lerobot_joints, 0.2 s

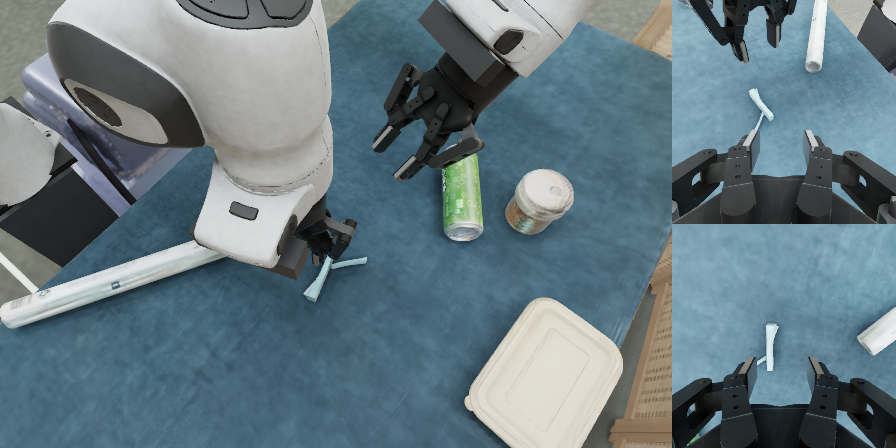R joints 11 9 9 -131 -1 140 44, 499 -69 140, 0 1 -100, -93 -36 0, 45. L joints -12 17 11 -119 -46 111 88, 514 94 165, -23 -63 -74, -95 31 3, 40. Camera 670 -192 599, -30 34 -89, 75 67 0
{"right_j1.pos": 11.0, "right_j2.pos": 9.5, "right_j3.pos": 8.8, "right_j4.pos": -131.0, "right_j5.pos": -1.4, "right_j6.pos": 140.3, "right_j7.pos": 44.3, "right_grip.pos": 53, "left_j1.pos": -12.1, "left_j2.pos": 17.2, "left_j3.pos": 10.6, "left_j4.pos": -118.7, "left_j5.pos": -46.5, "left_j6.pos": 111.1, "left_j7.pos": 88.3, "left_grip.pos": 47}

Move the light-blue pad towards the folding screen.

{"right_j1.pos": 12.3, "right_j2.pos": 16.6, "right_j3.pos": 8.5, "right_j4.pos": -126.1, "right_j5.pos": -3.5, "right_j6.pos": 142.4, "right_j7.pos": 45.8, "right_grip.pos": 53, "left_j1.pos": -9.9, "left_j2.pos": 25.4, "left_j3.pos": 9.1, "left_j4.pos": -110.6, "left_j5.pos": -49.9, "left_j6.pos": 106.2, "left_j7.pos": 91.8, "left_grip.pos": 47}
